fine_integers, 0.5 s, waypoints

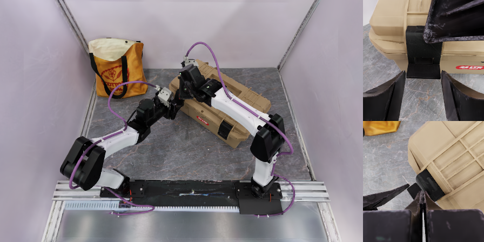R 384 40 229, 68 38 -63, 25 -93 -28, 0. L 357 72 181, 77 -61 -20, -62 -78 0, 50. Camera -166 9 954, 49 3 -87, 1 -100 -3
38379,3950,22946,-25407,-1741,-11021,0,35717,7164,18065,20309,-7052,16641,5042

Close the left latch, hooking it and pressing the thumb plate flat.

38611,4337,21877,-25175,-1596,-11283,0,35617,7175,17661,20364,-7090,16523,4343
